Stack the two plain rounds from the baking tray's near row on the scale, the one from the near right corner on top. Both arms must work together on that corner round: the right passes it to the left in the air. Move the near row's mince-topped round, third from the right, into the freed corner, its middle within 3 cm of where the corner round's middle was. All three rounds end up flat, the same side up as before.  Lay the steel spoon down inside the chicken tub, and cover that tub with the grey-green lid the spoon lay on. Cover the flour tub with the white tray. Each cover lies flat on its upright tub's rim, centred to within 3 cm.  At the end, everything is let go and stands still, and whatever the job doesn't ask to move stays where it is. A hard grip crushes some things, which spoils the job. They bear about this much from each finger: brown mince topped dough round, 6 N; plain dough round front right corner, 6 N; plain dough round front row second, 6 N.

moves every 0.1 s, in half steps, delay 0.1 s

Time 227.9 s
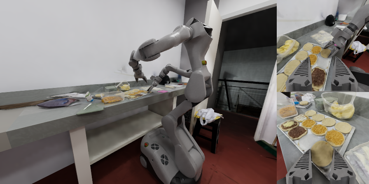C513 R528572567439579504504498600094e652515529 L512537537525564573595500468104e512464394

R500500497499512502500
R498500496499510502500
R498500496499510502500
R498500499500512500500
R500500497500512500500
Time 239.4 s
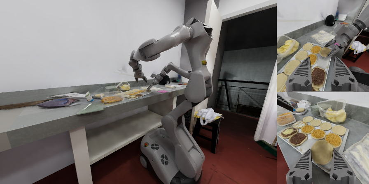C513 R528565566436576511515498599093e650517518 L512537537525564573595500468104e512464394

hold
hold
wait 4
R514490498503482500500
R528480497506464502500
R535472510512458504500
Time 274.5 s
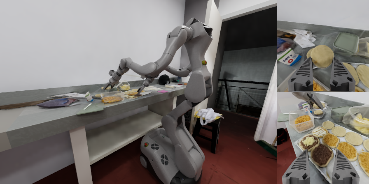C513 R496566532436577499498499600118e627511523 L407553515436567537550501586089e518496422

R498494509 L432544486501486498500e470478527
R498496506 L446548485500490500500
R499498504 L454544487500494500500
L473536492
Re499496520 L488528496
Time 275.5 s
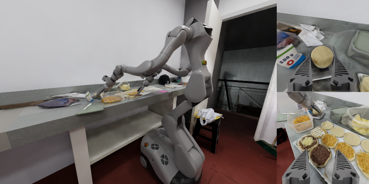C513 R495565533435576500498498600118e628510526 L395566512434568532543500590105e513493428

hold
hold
hold
hold
hold
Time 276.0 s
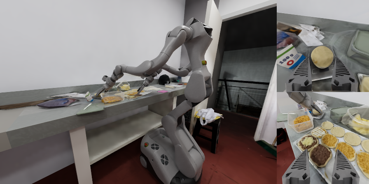C513 R495565533435576500498499600118e628510526 L395566512434568532543500590106e513493428

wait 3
R499512494
R499524489
R501518493
R503510500
R503514503
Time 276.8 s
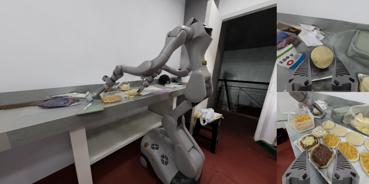C513 R495567531435576499498499600118e628510526 L395566512434568532543500590106e513493428

R503522503
R504526501
R503526500
R506518499498500499490e507500513
R508510499498500499490e507498516
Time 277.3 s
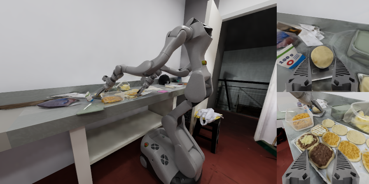C513 R495572530435576499498500600114e629511526 L395567512434568532543500590106e513493428

R505502507503502500495
R503500503
R503500500500500500495
R503502497498498499495
R503504497
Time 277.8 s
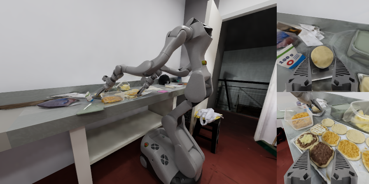C513 R496572532435576500499498600105e630510528 L395567512434568532543500590106e513493428

R503502497
R503502497
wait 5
R500500500500500500504
hold
hold
hold
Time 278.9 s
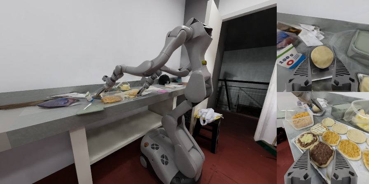C513 R496572531436577499498499600106e630510528 L395567512434568532543500590106e513493428

hold
hold
R500500500500500500496
hold
hold
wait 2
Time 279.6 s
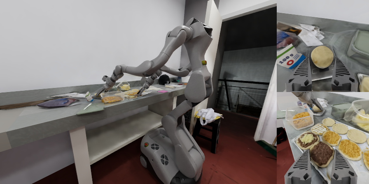C513 R496572531436577499498499600104e630510528 L395567512434568532543500590106e513493428

hold
hold
hold
hold
hold
R499500502500500500504
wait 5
R500500500500500500495
R500500500500500500495
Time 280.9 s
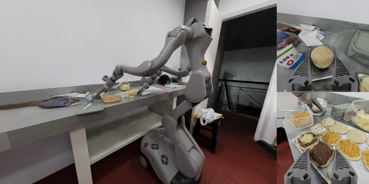C513 R496572531436577499498499600106e630510528 L395567512434568532543500590106e513493428

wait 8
R500498500
hold
R500496500
R500496500
R500496500
hold
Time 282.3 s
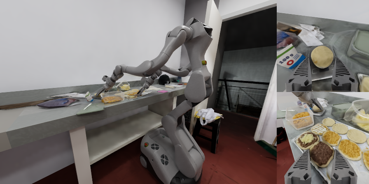C513 R496572531436577499498499600104e630510528 L395567512434568532543500590106e513493428

hold
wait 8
R500498500
R500496500
hold
hold
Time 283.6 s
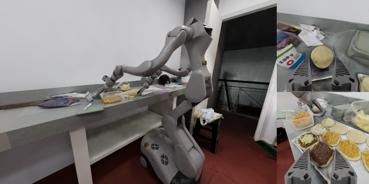C513 R496571531436577499498499600104e629510528 L395567512434568532543500590106e513493428

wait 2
R500498500 L500466500
R500494500 L500432497
R502490501502500501500 L500422459500502500500
R502488501 L500428420498504499500
R503488503500500503500 L506450387496506499460
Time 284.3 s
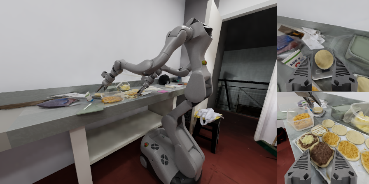C513 R496570531435576500498498600104e630510529 L395555507434568533544499590106e513491423

R505488504e511498522 L508464378496508499460
R516490518e511494532 L510484369495510496465
R520486542503500497500 L510494367495512496490
R530490549 L508512365493516497495
R535494549 L508526368493518497500
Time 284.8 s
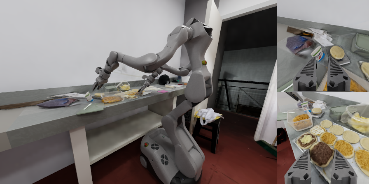C513 R500566537435576500498499600104e633509534 L396547475440570539553499585051e517480399

R541502548 L505540360491518495500
R541504548e544490551 L505546363491518492500
R541504545e546486552 L504544364491518492500
R539502557 L501540365491520495500
R540502553 L500534382494518498500
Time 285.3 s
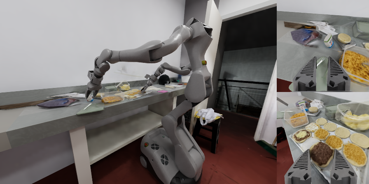C513 R510567548436577500498499600104e642507544 L398557443451575545567499574051e518466388

R538500548 L500528400495514496500
R538500548 L495512445497506497500
R539500547500498500500e547478540 L487492484
R541502548e547476540 L493492505
R541502551 L497496503
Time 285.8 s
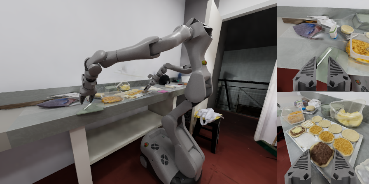C513 R519566560436577499497499600104e653504552 L398562430455577546571500570051e515461389

R541502545 L497496500
R539498547 L497496500
R525500530 L499496502
R510502513
R500508500
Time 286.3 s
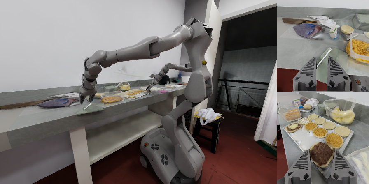C513 R526566568436577499497499600104e660500557 L398561430455577546572500570051e515461389

R500514500
R503520500
R503522497
R504522495
R504522495
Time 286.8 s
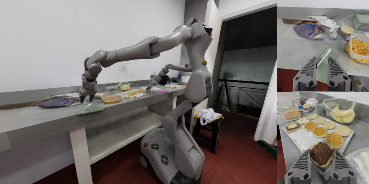C513 R525568568435576499497499600104e660501556 L398561430455577546572500570051e515461389

R503518497
R503512497
R503506497500498500508
R503506497500498500508
R504508498501498498505
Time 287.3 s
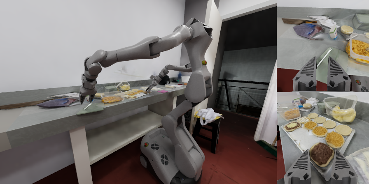C513 R525570568435576499497499600108e661501556 L398561430455577546572500570051e515461389

R504506498
hold
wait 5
R499494502 L495514519500504500493
R499488502500500503500 L490526535500508500493
R497478500502498504500 L480520548502510504500
